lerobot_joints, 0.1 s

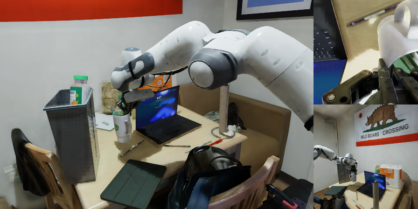R joints 23 53 -19 -66 15 134 4, 823 148 193, 29 1 -96, 1 100 1, 6. Camera -93 531 621, 80 -48 -36, -53 -85 -4
{"j1.pos": 22.7, "j2.pos": 53.5, "j3.pos": -18.5, "j4.pos": -65.7, "j5.pos": 14.6, "j6.pos": 134.0, "j7.pos": 4.0, "grip.pos": 7}

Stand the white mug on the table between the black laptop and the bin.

{"j1.pos": 21.3, "j2.pos": 62.3, "j3.pos": -18.5, "j4.pos": -55.0, "j5.pos": 14.8, "j6.pos": 131.9, "j7.pos": 6.9, "grip.pos": 0}
